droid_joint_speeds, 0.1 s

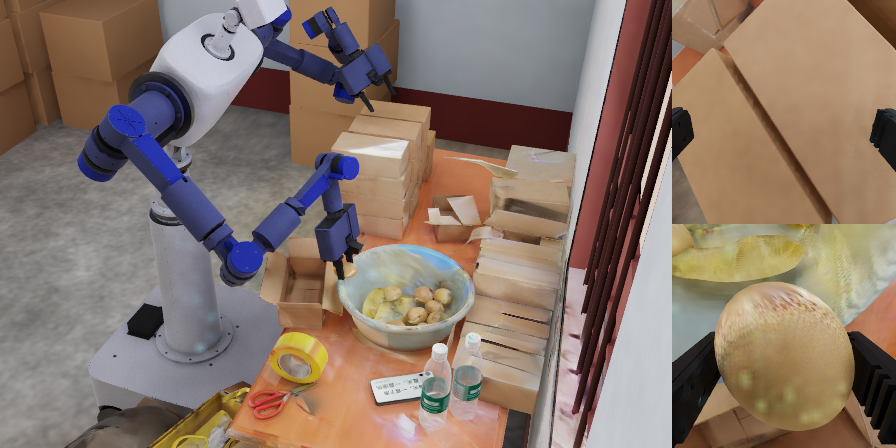R joints -5 79 28 -97 37 110 69, 443 -151 156, 22 -10 -97, -8 -99 9, 50. L joints 6 53 -56 -143 -50 125 -29, 353 422 352, 54 1 -84, -50 -80 -33, 82. Camera 923 -1533 1293, -28 78 -56, 94 34 0

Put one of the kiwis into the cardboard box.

[0.07, -0.08, -0.13, -0.21, 0.15, 0.10, 0.00, 0.46, 0.00, 0.00, 0.00, 0.00, 0.00, 0.00, 0.00, 0.00]
